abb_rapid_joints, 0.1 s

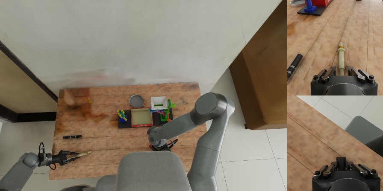R joints 50 71 -119 124 -24 29 -39, 206 -150 43, -20 -17 -97, -63 77 0, 25. L joints 128 -7 -50 -84 -37 -32 48, 243 405 11, 20 -72 -67, -96 -28 0, 28. Camera 48 -18 1272, 44 -2 -90, -4 -100 0
T_ROB_R: MoveAbsJ [50.3,70.9,-119.3,123.7,-24.0,28.9,-38.6], vmax, fine, tool0;
T_ROB_R: g_MoveTo 24.9;
T_ROB_L: MoveAbsJ [128.0,-7.0,-49.8,-84.3,-36.9,-31.7,48.3], vmax, fine, tool0;
T_ROB_L: g_MoveTo 27.8;

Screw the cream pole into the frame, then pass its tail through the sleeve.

T_ROB_R: g_MoveTo 0.0;
T_ROB_L: MoveAbsJ [127.9,-6.6,-49.4,-84.4,-36.9,-32.0,48.1], vmax, fine, tool0;
T_ROB_L: g_MoveTo 27.1;
